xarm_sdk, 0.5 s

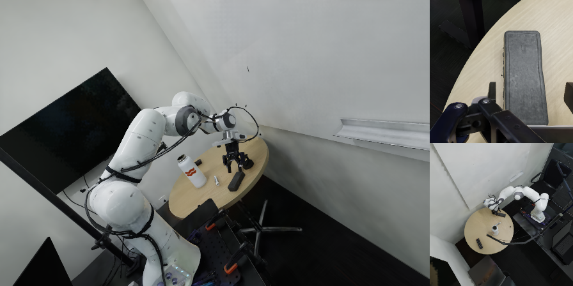R 388 379 57, -54 -37 -75, -57 82 0, 70. Camera 246 -612 647, 13 92 -36, 78 -32 -53
arm.set_servo_cartesian([388.4, 378.6, 56.6, -179.8, -41.1, -145.7])
arm.set_gripper_position(682)

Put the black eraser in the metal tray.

arm.set_servo_cartesian([368.6, 363.9, 34.0, -179.7, -40.2, -146.3])
arm.set_gripper_position(686)
